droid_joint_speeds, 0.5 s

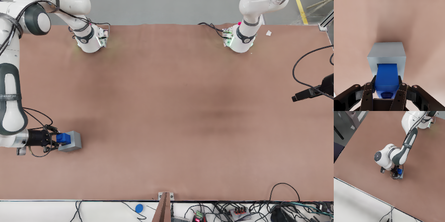R joints -9 45 -3 -75 30 106 53, 692 -21 112, -13 48 -87, -97 -26 1, 47. Camera 873 536 1046, -33 0 -94, 1 100 -1

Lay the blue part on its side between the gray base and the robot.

[0.00, 0.00, 0.00, 0.01, 0.00, -0.01, 0.01, 0.92]
